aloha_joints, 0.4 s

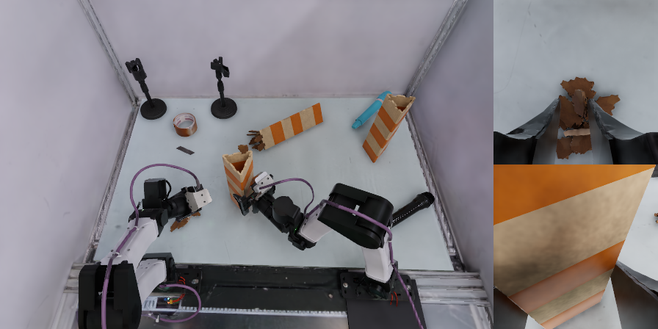R joints 62 113 35 74 18 1, 272 80 94, 73 69 -4, 69 -73 1, 73. L joints 4 57 18 -13 33 65, 240 253 46, 56 -52 -65, -83 -42 -38, 26. Camera -184 21 963, 53 6 -85, 4 -100 -4
[0.071, 0.988, 0.309, -0.233, 0.569, 1.127, 0.30, 1.074, 1.968, 0.617, 1.299, 0.306, 0.018, 0.85]

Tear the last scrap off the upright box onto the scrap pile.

[0.053, 0.984, 0.695, -0.762, 0.636, 1.120, 0.63, 1.065, 1.967, 0.610, 1.255, 0.298, 0.018, 0.78]
